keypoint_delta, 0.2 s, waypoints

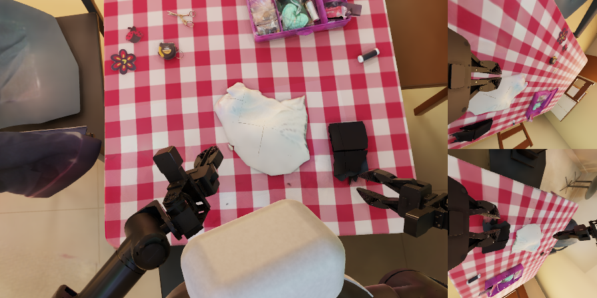R 351 1029 137, -63 68 38, -2 -50 87, 32. L -27 1022 222, 23 66 72, 86 -48 16, 5. Camera 1093, 0 98 21, 100 0 0

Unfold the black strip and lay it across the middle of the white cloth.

R498515508502497505502502498 L465489496505495504498500503
